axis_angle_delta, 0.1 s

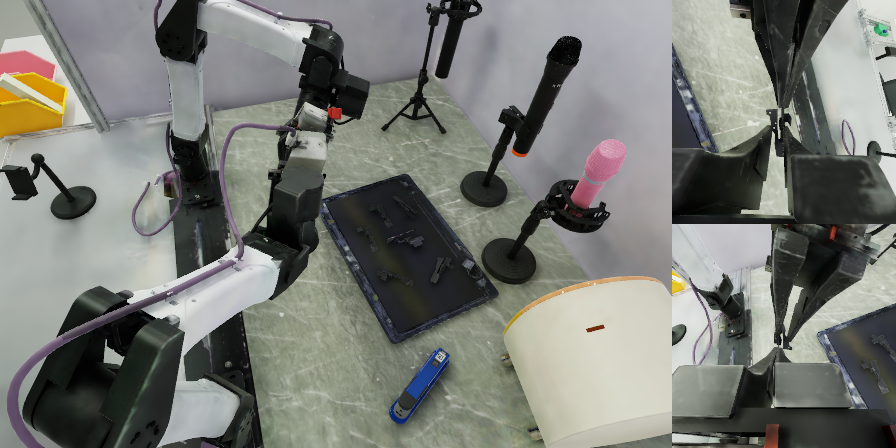R 182 32 193, 12 97 -22, 95 -18 -25, 1. L 193 69 177, -48 -73 -48, -85 26 46, 15. Camera 118 -482 741, 19 59 -79, 96 -29 1

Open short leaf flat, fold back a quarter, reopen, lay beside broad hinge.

right position: -0.7 -0.3 -0.4; rotation: -0.05 -0.89 0.44 28.2; gripper: 0.0
left gripper: 0.0
